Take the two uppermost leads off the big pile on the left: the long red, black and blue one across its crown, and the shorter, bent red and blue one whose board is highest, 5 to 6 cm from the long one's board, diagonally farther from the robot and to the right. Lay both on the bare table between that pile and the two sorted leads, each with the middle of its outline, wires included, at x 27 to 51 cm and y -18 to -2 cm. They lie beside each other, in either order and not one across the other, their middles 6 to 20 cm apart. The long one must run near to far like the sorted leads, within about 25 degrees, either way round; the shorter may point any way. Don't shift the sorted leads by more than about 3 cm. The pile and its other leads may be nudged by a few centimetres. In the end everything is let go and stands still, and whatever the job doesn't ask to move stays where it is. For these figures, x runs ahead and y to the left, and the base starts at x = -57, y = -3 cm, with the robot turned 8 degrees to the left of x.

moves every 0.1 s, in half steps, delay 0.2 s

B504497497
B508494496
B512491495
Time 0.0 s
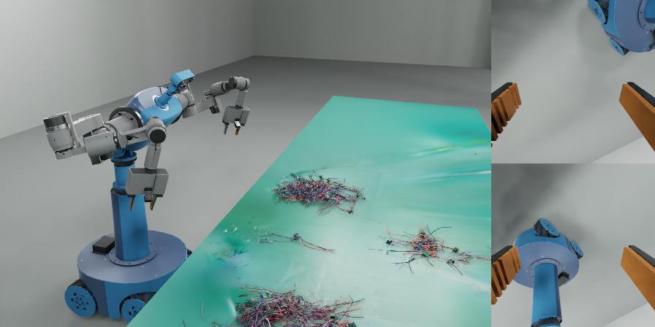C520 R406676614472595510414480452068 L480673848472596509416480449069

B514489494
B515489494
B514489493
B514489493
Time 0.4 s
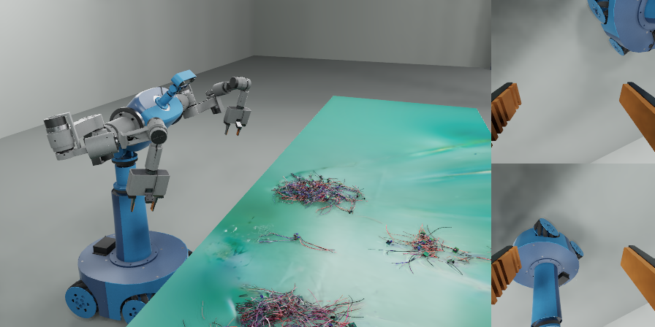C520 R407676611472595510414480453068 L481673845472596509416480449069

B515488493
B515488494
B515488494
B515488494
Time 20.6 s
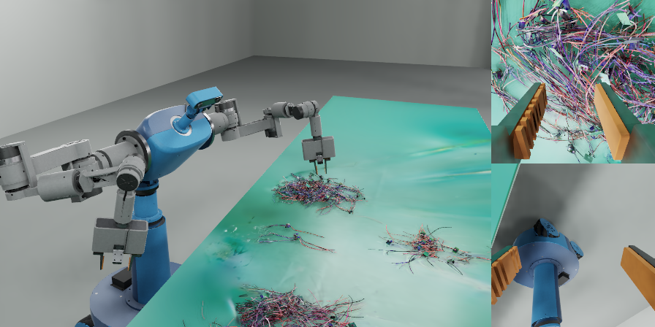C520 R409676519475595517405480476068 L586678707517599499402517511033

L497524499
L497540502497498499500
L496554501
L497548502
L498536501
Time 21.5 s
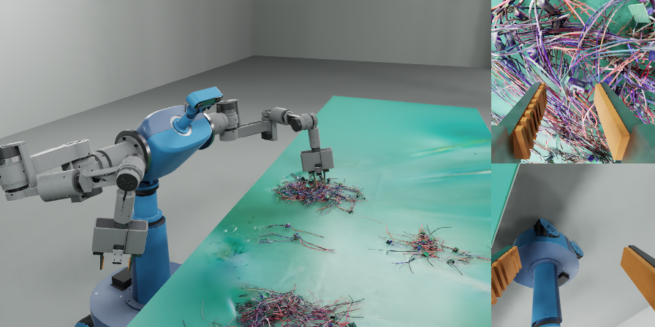C520 R409676519475595517405480476068 L585692707517598498402517510033

L502510499500498500494
L502502499500498500494
L500500500500500500489
L500500500500500500489
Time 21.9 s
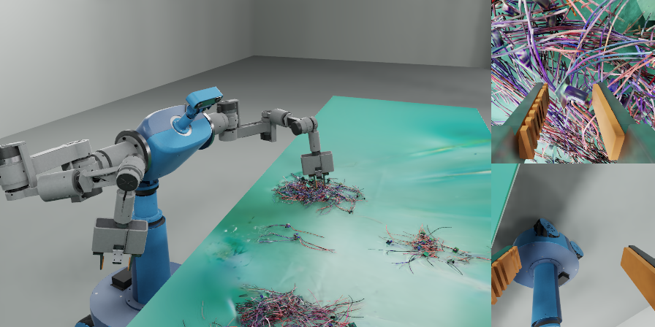C520 R409676519475595517405480476068 L586695707517598498402517509029

L500500500500500500489
L500500500500500500494
L500500500500500500494
L500500500500500500494
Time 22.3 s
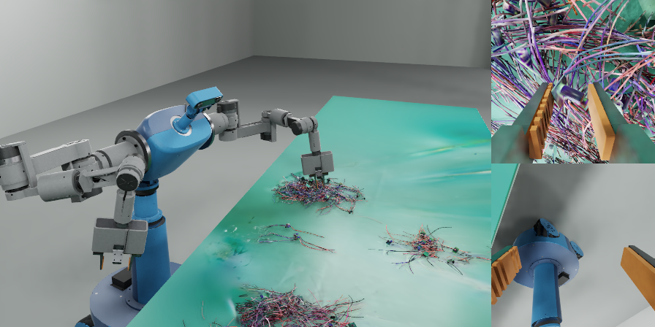C520 R409676519475595517405480476068 L586695707517598498402517509023

L500500500500500500504
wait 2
L501490502
L501480502
L500468500
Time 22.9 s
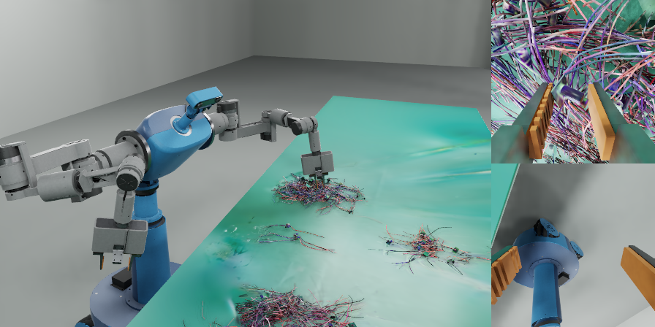C520 R409676519475595517405480476068 L586695707517598498402517509023

L500458500
L500442500
L500432500
L502438499
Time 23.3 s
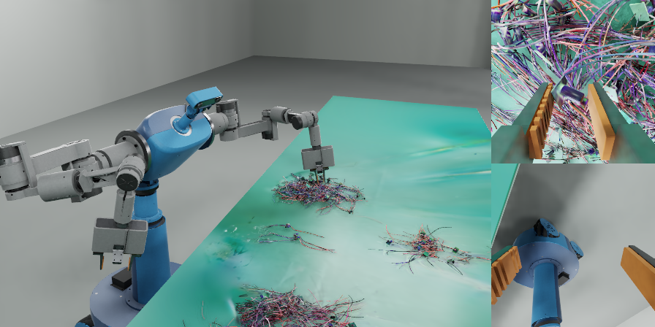C520 R409676519475595517405480476068 L586687708517598498402517508023

L501446497
L499464498
L500478500
L500490500
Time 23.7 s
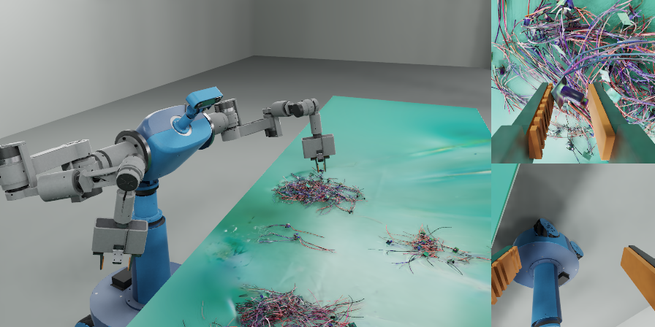C520 R409676519475595517405480476068 L586675708517598498402517508023

hold
hold
hold
L494504487501502502500
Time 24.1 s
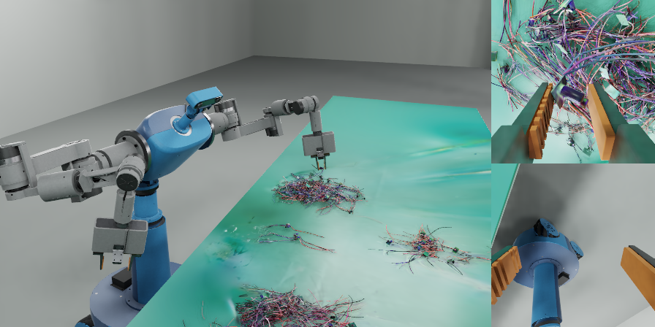C520 R409676519475595517405480476068 L586673708517598498402517508023

L491508475501504504500
L482512454499510510500
L474518434497514514500
L466522410496516517500
L460526397498518518500
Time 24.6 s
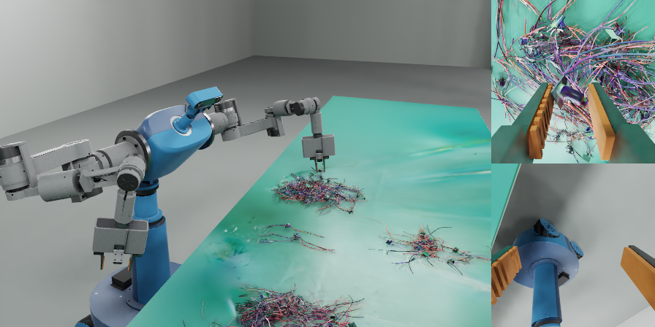C520 R410676519475595517405480476068 L584674703513599497402514512023

L457528390496522519500
L456530388495522522500
L457530390497520521500
L458528394498518518500
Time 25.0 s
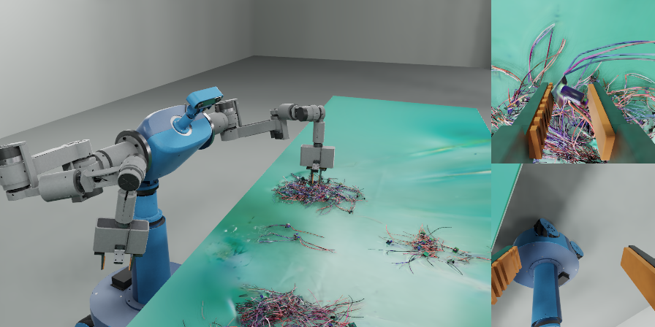C520 R410676519475595517405480476068 L575680680497600493404499527023

L462532408496516517500
L469536422497514514500
L473546432499510510500
L474552438500508507500
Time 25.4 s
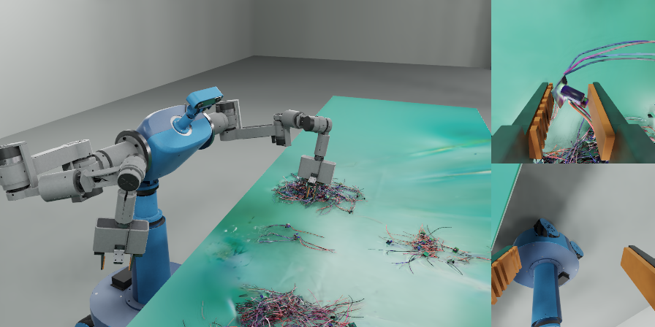C520 R410676519475595517405480476068 L567687659482598492409487539023

L481554455499506506500
L487554468
L492542484
L496532493
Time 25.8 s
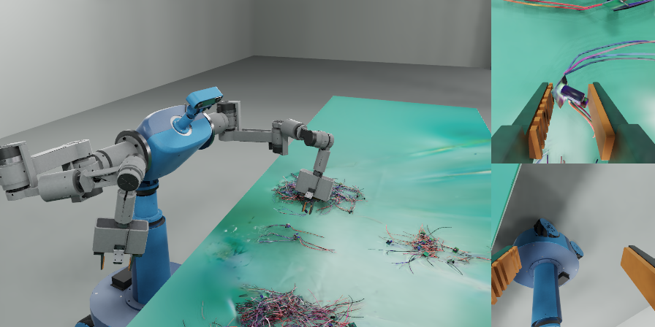C520 R410676519475595517405480476068 L562698647477597493412483544023

L499524498
L500520500
L500510500
hold
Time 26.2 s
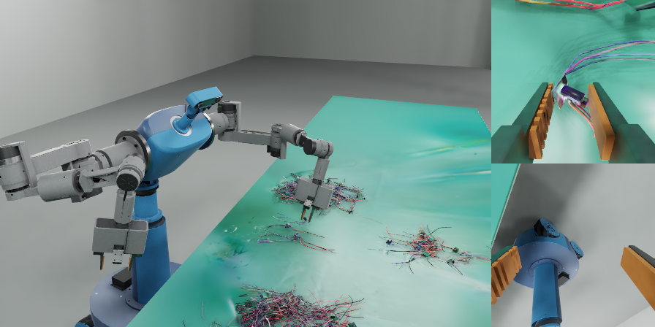C520 R410676519475595517405480476068 L561704645477597493412482545023

hold
hold
L500500500500500500514
L500500500500500500510
